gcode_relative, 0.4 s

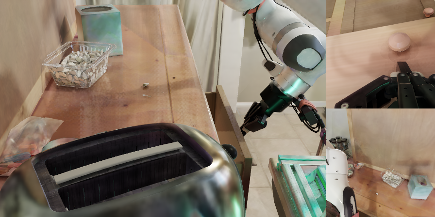R 137 -436 143, 58 -1 -81, 10 99 6, 1. Camera 323 518 702, 2 -89 -45, -100 -3 0

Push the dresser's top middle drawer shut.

G91 G1 X0.0 Y0.0 Z0.0 A0.0 B0.0 C0.0 S0.4
